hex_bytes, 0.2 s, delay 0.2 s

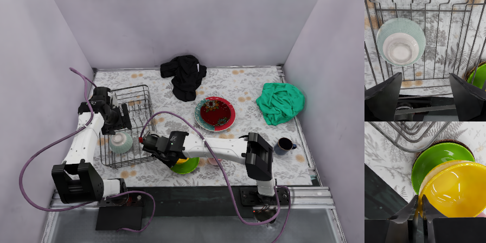R -73 842 310, -24 93 29, 57 -10 82, 5. L -287 803 440, 4 93 37, 96 -13 24, 71. Camera 960, -2 86 51, 100 3 0

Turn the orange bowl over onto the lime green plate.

7E67FA8477FB806802FFF7EF7C58458427F28073AC
